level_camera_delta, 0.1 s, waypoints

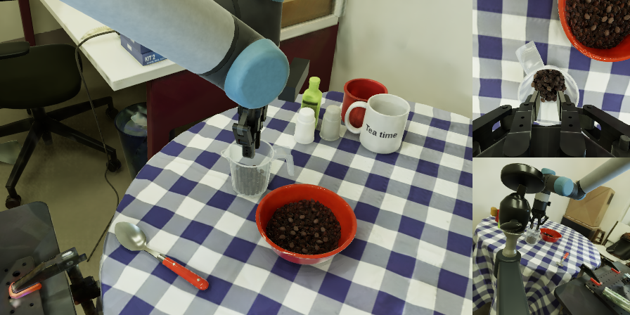R 27 512 643, -1 100 -1, -34 -1 -94, 23. Camera 617, 0 65 76, 100 0 0

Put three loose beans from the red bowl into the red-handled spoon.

R500490500500500500523
